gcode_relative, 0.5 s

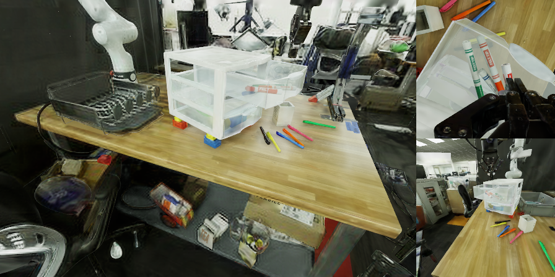R 622 22 344, 4 -2 -100, -80 59 -4, 0. Camera 180 530 445, 74 -39 -54, -46 -89 1

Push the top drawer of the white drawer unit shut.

G91 G1 X-59.3 Y-9.6 Z-12.4 A3.3 B-2.9 C-13.7 S0.0
